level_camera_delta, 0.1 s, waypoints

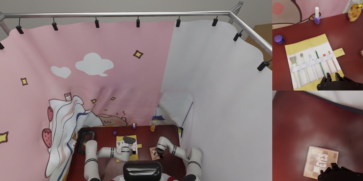R 199 1261 335, 9 99 8, 41 4 -91, 0. L -40 1236 356, 8 95 30, 97 0 -25, 18. Camera 1316, 0 77 64, 100 0 0

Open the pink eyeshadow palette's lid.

R496501461493525512500 L500499500500500500499
